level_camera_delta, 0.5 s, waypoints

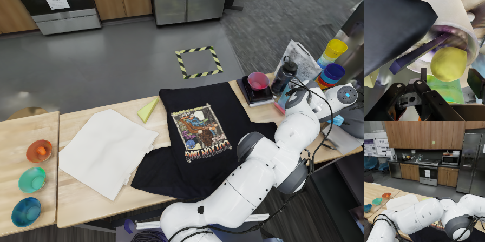R 702 951 637, 29 83 48, -89 6 44, 59. Camera 1092, 0 88 48, 100 0 0

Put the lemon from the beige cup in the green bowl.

R500502498500500501459
